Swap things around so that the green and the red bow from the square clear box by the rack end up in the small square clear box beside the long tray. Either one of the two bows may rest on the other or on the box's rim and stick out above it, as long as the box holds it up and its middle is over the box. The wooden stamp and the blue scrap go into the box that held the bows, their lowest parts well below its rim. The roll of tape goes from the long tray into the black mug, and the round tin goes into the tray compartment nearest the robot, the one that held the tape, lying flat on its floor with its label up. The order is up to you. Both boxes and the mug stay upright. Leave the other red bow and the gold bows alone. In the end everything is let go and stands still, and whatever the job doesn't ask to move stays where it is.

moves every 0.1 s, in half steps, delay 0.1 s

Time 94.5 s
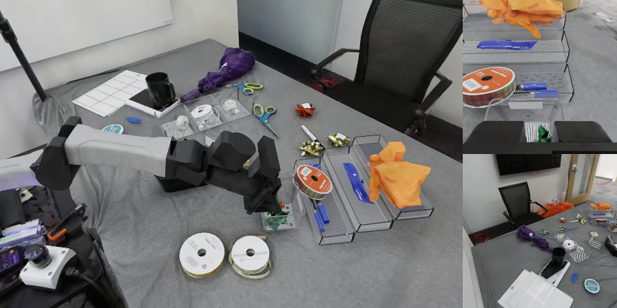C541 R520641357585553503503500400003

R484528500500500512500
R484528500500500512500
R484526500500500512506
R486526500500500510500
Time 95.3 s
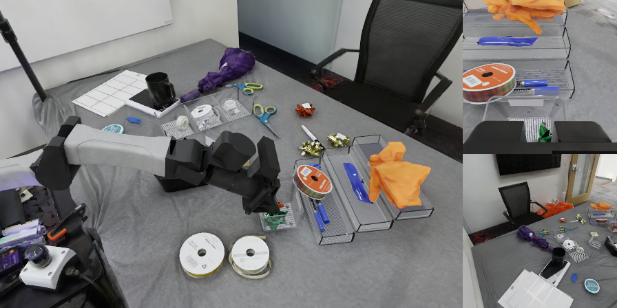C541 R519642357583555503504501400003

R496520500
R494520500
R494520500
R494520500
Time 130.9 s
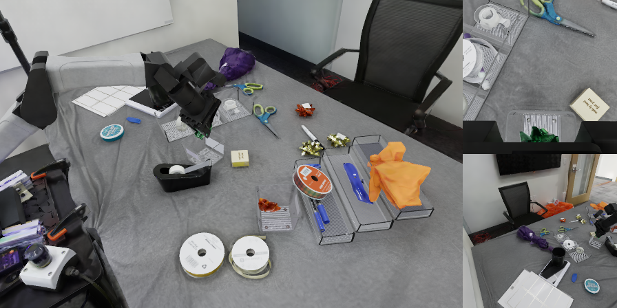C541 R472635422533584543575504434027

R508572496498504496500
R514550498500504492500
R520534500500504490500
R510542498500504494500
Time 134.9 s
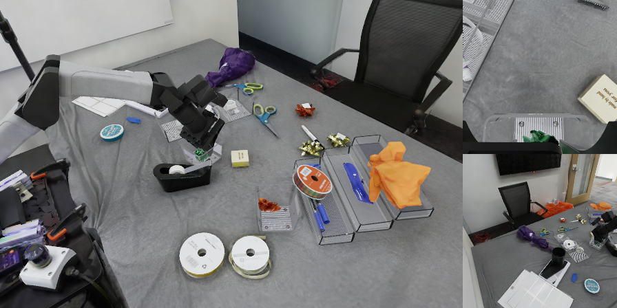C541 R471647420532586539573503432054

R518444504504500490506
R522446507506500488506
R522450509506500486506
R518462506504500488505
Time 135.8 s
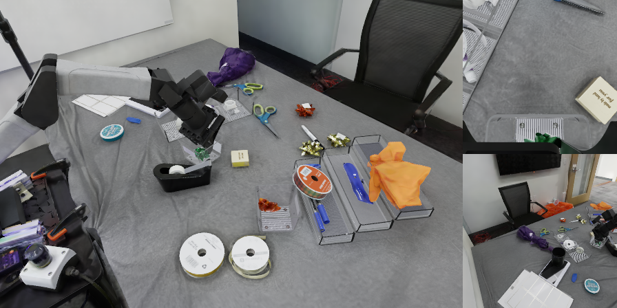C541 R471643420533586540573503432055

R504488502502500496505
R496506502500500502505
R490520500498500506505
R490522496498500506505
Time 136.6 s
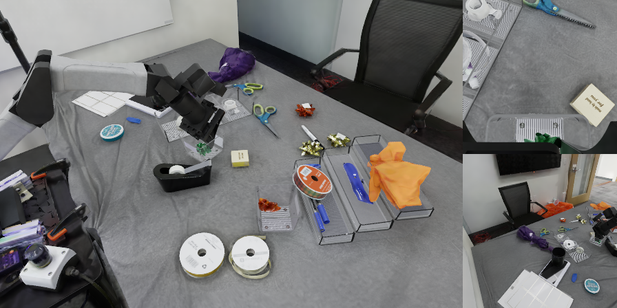C541 R473640421536584541573501432055

R498508500500500502505
R498508498500500502505
R498508500500500502505
R498516502500500502505
R498526502500500502505
R498526502500500502505
R498532500500500502505
R500538500500500502505
R500540500500500502505
R502540502500500500505
R502544502500500500505
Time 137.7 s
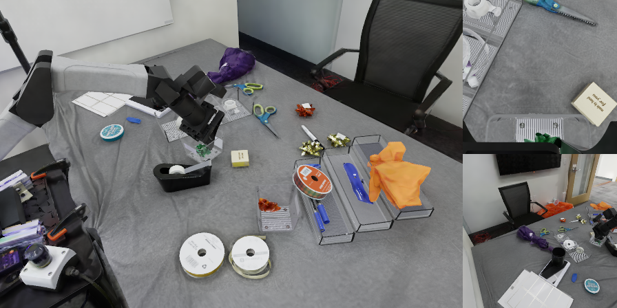C541 R473641421536584541573501432055

R500546502500500502505
R502540500500500502505
R502536502500500502505
R500536502500500502505
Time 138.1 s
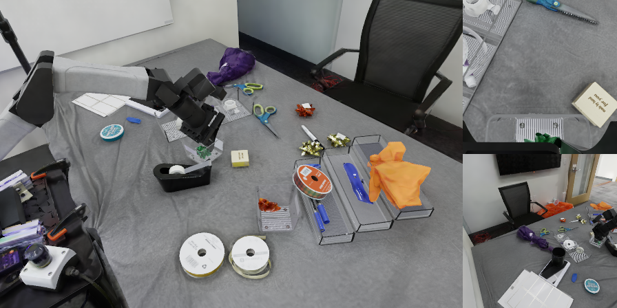C541 R473643421536584541573501432055

R500536502500500502505
R500536500500500502505
R498536500498500504505
R496534498498500504505
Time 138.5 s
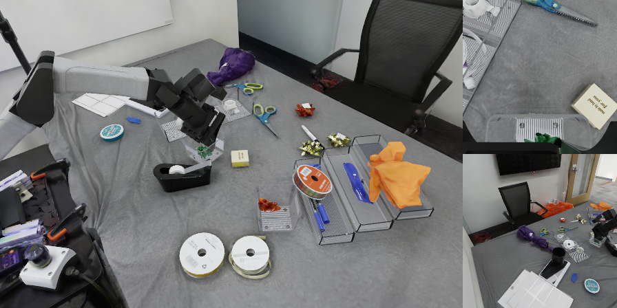C541 R473643421537583541573501432055

R496526498498500504505
R500508500500500500505
R500504500500500500505
R500504500500500500505
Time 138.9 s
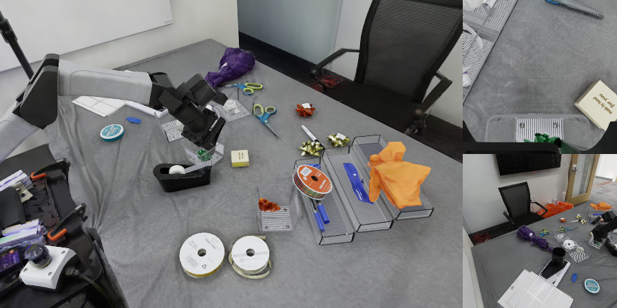C541 R473647421536584541574502432055

R498504498500500500505
R498504498500500502505
R496504498498500502505
R496504498498500502505
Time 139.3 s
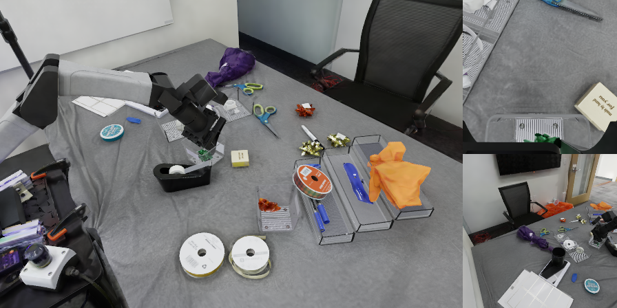C541 R473647421536583541574501432055

R496504498498500502505
R496504496498500502505
R496504496498500502505
R496504496498500502495
R496504496498500502495
R496504498498500502494
R496502498
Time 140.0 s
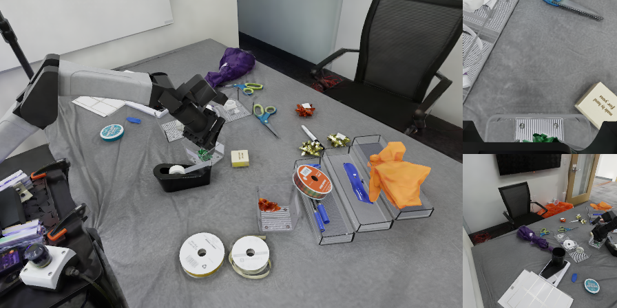C541 R473647421536583541574502432048

R496498498
R498498498
R498498498
R500482498
R500468500500500498500
R500454500
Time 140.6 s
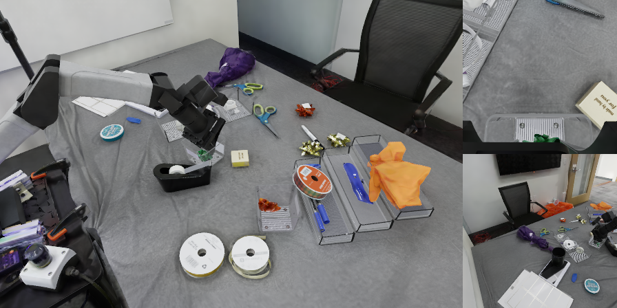C541 R473647421536584541574502432049

R504442502
R504440502502500498500
R508438504
R516440506504500492500
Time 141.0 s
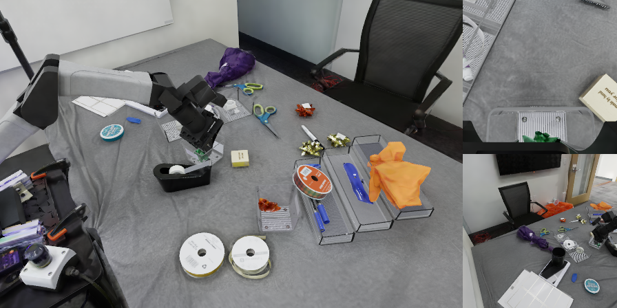C541 R471647420532586540574504432049

R518450506504500490500
R518452506504500490500
R520452508504500488500
R522452509504500488500
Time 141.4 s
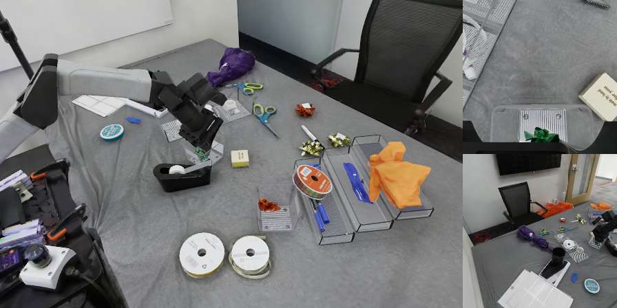C541 R470646420531586539573504432049

R522456507504500488500
R518462506504500490500
R510474502502500494500
R506480502
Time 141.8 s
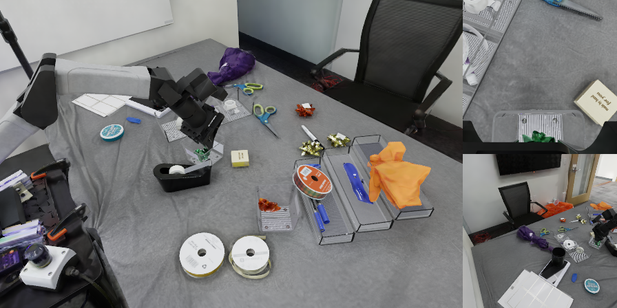C541 R472643421534585540574503432049

R504480502
R504482500
R502484500
R502486502
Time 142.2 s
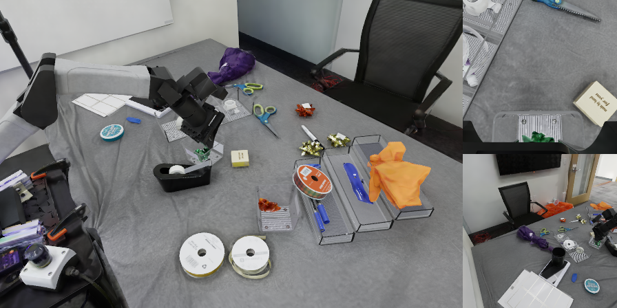C541 R472642421534585541574503432049

R502488502
R500494500
hold
R500504500
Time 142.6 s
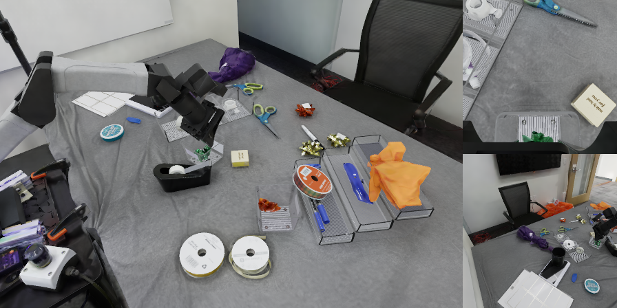C541 R473640421535584541574502432049

R500504500
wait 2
R500504500
hold
R498504500
R498506498
R498506498
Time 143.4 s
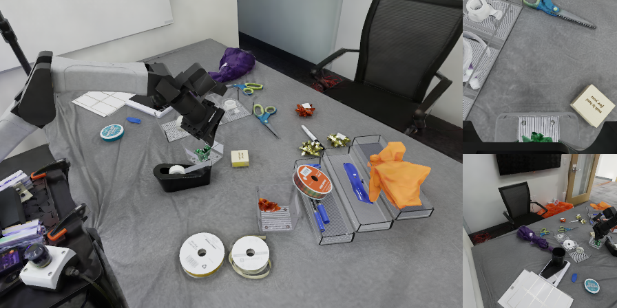C541 R473639421536584541574502432049

R498506498
R496506500500500502514
R498506500500500502514
R498506500500500500507
R498506500
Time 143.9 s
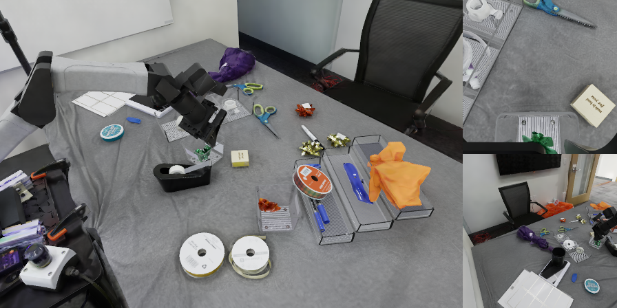C541 R473639421536584541574502432065

R498506500
R498506498
R498506498
R498506500
hold
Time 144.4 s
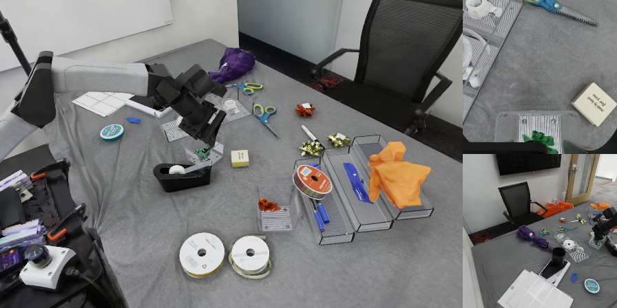C541 R472641421535585541574502432063

R506494502
R508492502
R506492502
R502494502
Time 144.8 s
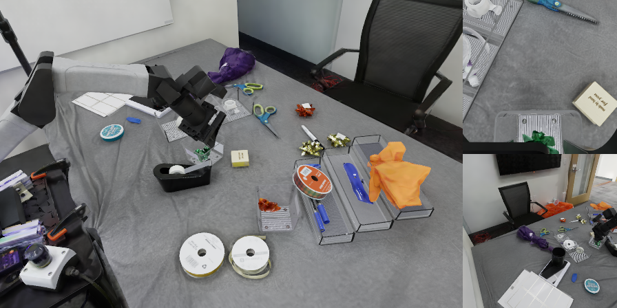C541 R472641421535584541574502432063

R502494500
R502494500
R500496500
R500496500
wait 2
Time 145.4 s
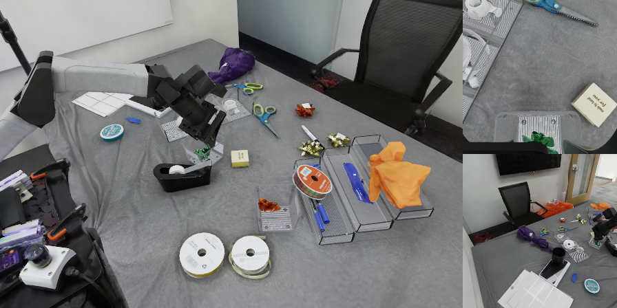C541 R473640421536584541574502432063

hold
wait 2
R506452502502500492500
R512402506506500484500
R514378504509502478500
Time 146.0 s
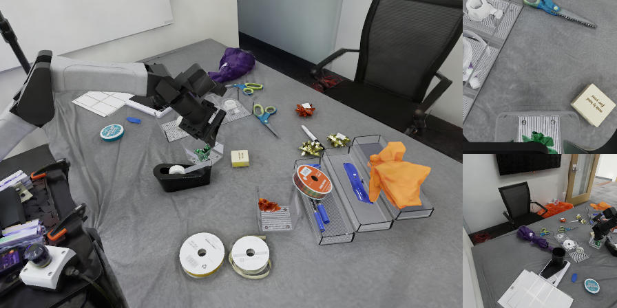C541 R473638421537583542574501432063

R514370502509502476500
R529430467506516486500
R544500431502530500500
R561542391502546506495
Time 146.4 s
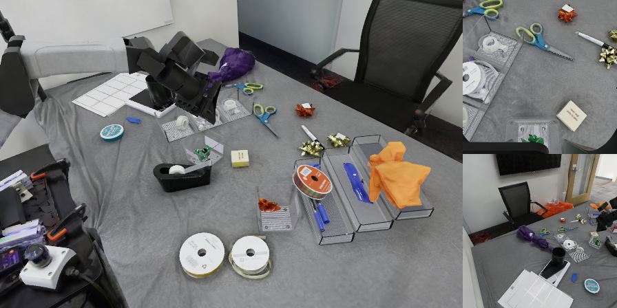C541 R476619422548575545573495431063

R575552354502560508495
R582548338504568504494
R582548340506568502494
R574548352508566500494
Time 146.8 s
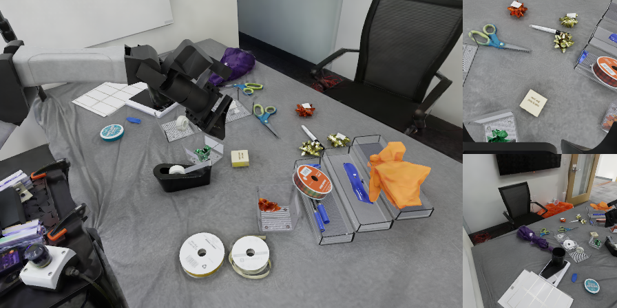C541 R486617400559574532551496414052

R567548360508564498494
R555548371508558498494
R549546379508554498494
R540546397508546498500
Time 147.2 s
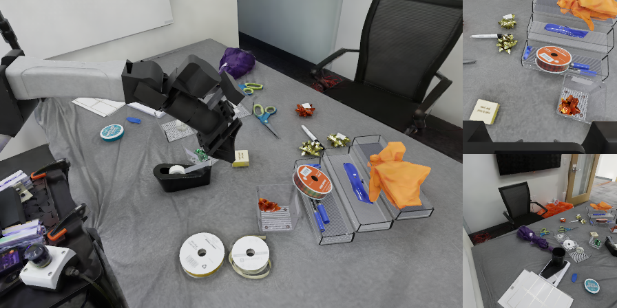C541 R494617377569571514523497403041

R534546415508538498500
R527550441506528502500
R521554460504520504500
R517556478504512506500
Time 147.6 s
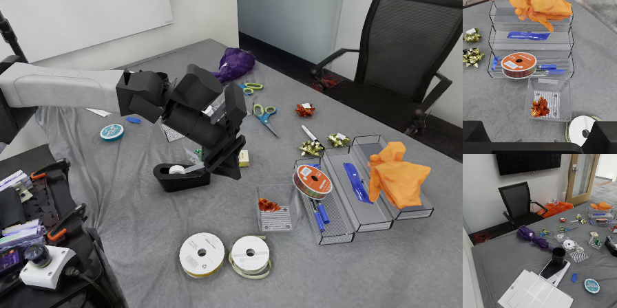C541 R498615364573568503505499400040

R510560488504508508500
R510560490502506508500
R510560490502506508500
R510560490502506508500
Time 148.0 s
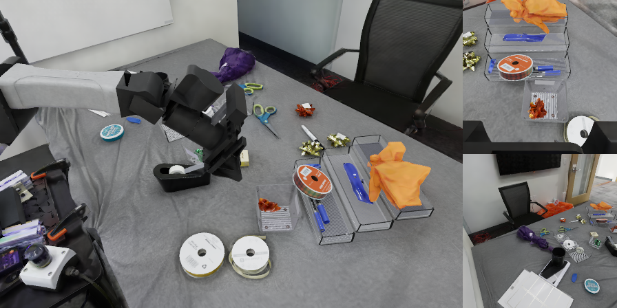C541 R498615364574567502503500400040

R510558490502506508500
R508556490502504508500
R502544492502504506500
R500524494
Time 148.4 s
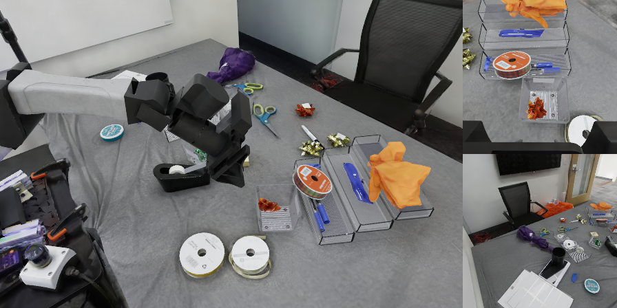C541 R499621363572569501501501400040

hold
hold
hold
R498502502
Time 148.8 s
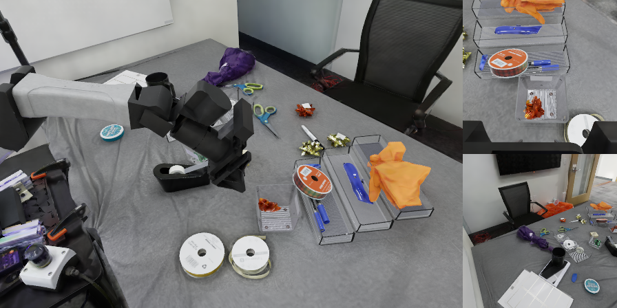C541 R500622362572569501500501400040

R496502504
R496504502
R496502502
R496504502
R496502502
R496500502
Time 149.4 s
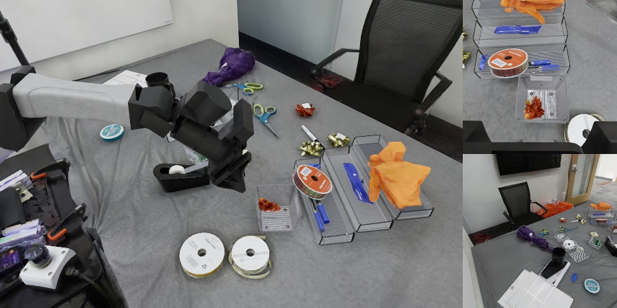C541 R500623362572569501500501400040

R498496502
R500492502
R502490502
R502490502
R510492502500498496500
R518494500498500494500
R544498499498500486500
R568502498499502478500
